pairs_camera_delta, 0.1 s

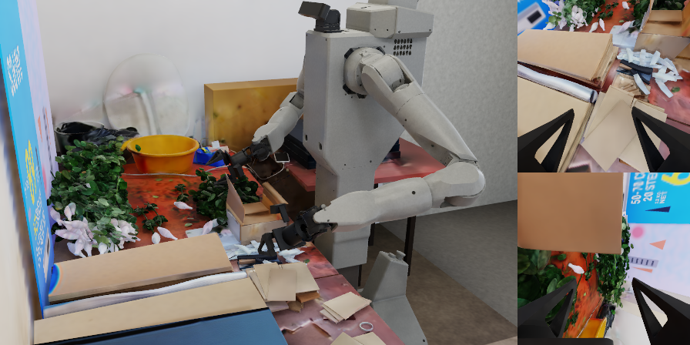R -183 3 2145, -88 46 -15, -36 -83 -43, 89. L 39 223 1617, -56 43 71, 75 -11 66, 89. Camera 949, 0 -94 -34

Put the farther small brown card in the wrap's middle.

R: position x=+0 y=-1 z=+2 rotation rx=+0.0 ry=+0.0 rz=-0.1 | L: position x=+0 y=+4 z=-22 rotation rx=-3.4 ry=+9.2 rz=+1.0
